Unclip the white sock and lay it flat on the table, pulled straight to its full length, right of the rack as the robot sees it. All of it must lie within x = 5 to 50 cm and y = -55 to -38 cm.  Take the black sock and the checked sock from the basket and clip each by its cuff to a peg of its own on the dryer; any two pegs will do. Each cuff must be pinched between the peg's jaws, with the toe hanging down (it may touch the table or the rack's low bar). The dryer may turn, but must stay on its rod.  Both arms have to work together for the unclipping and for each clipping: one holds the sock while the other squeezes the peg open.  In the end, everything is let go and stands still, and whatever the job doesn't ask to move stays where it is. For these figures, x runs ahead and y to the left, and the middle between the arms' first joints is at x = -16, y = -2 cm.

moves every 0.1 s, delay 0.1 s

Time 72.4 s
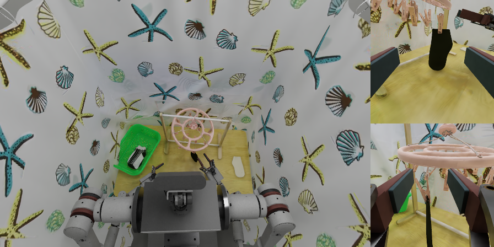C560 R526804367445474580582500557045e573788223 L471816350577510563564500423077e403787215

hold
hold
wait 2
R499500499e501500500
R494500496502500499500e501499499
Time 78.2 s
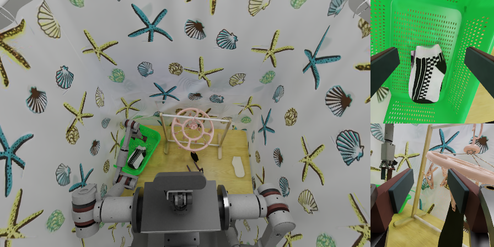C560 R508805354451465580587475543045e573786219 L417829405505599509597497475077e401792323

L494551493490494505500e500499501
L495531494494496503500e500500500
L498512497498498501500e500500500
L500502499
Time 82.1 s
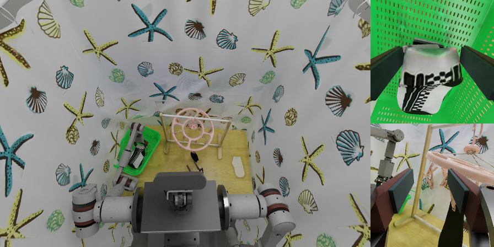C560 R508805354451465580587475543045e573786219 L415844401500600499598500482069e401793321

L504451488506502499500
L506451490507502498500
L507451490507503498500
L512452491508505497500e499497506
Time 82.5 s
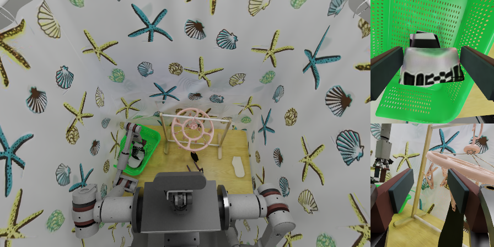C560 R508805354451465580587475543045e573786219 L416821394502600509598500478069e402793320

L518452494509506497500e500495508
L521452496509508497500
L523453496509509497500
L524453496510509497500
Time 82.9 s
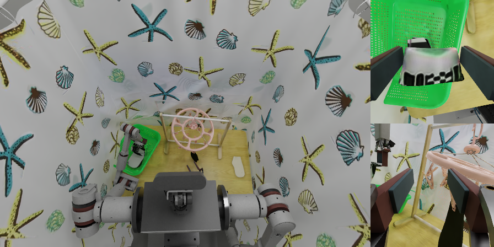C560 R508805354451465580587475543045e573786219 L424801392507597521595500468069e404791324

L524453496510509496500
L515473498505505498500
L505492501e498497505
Le494499502
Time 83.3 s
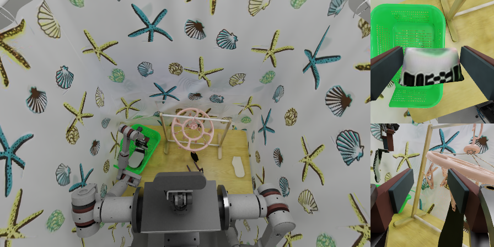C560 R508805354451465580587475543045e573786219 L431789391512595529592500460069e407788328

hold
hold
hold
hold
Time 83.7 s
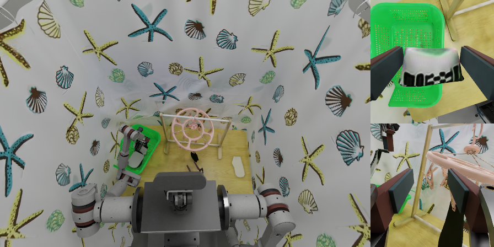C560 R508805354451465580587475543045e573786219 L431789391512595528592500460069e407788328

hold
hold
L501502499500501499500e499502498
L506506498500504498500e499504494
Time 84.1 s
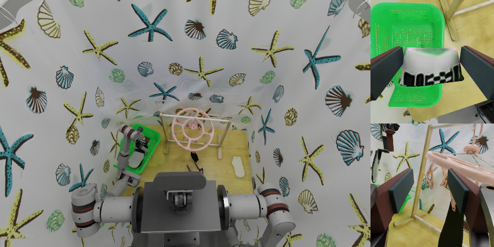C560 R508805354451465580587475543045e573786219 L431789391512595528592500460069e407788328

L513513496500509497500e499507489
L519520494499513495500e499511483
L525525490499516493500e499513478
L530527487500519491500e498515473
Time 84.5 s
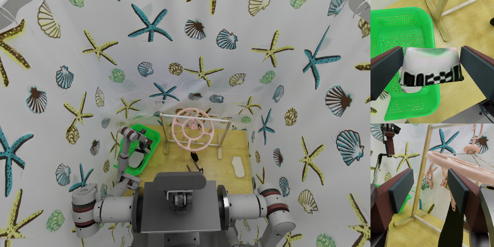C560 R508805354451465580587475543045e573786219 L438795390523594526584495446069e406791323

L535529482500520489500e498517468
L539530478501521486500e498517463
L541529474502521484500e497517458
L542525471503519482500e497516455
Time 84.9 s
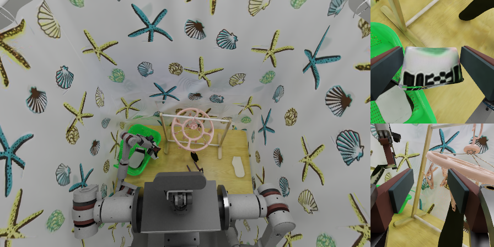C560 R508805354451465580587475543045e573786219 L457807382550585517557483420069e406799306

L542521470505518480500e497514452
L540516469507515478500e497512449
L536510470508512478500e497510447
L530506472509508478500e497507447
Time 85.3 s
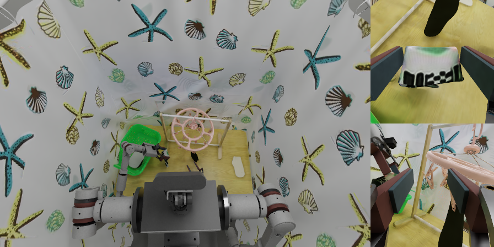C560 R508805354451465580587475543045e573786219 L475813371577563511529480406069e405804286

L524501476509504478500e497504445
L517500479509500479500e497501445
L510498485510496481500e497498446
L502499489509492483500e497495447
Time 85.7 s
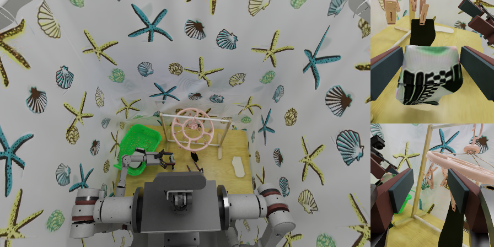C560 R508805354451465580587475543045e573786219 L483812363593534518522490403069e404805265

L495500492508490486500e497492450
L489503495507488489500e498491454
L485505497506487491500e498489458
L482507498505487494500e498489463
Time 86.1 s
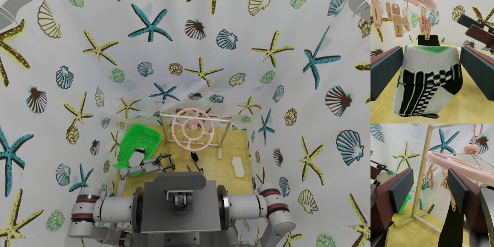C560 R508805354451465580587475543045e573786219 L481811362593515534535496406069e404802247

L480509499504488496500e498489468
L481509499503489497500e498490474
L484509499502491499500e499491479
L488508498501494500500e499493485
